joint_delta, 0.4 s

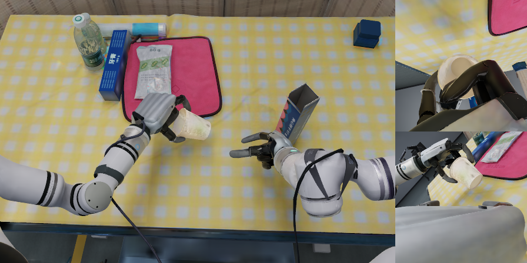R joints 49 -86 36 -127 23 80 -10, 332 -72 141, 25 92 -30, 69 -39 -61, 73, tips -17 84 133, -25 145 137, -30 87 92, -42 91 72, -59 88 68. L joints -42 -96 -14 -98 50 63 31, 398 65 122, 2 -74 -67, 97 -14 18, 66, tips 8 82 130, 24 137 140, 32 81 94, 39 80 74, 53 87 60. Camera 11 -10 869, 44 5 -90, 5 -100 -3

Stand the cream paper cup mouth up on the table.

R536410447469461735579497t500500500i500500500 L383477471445283596744499
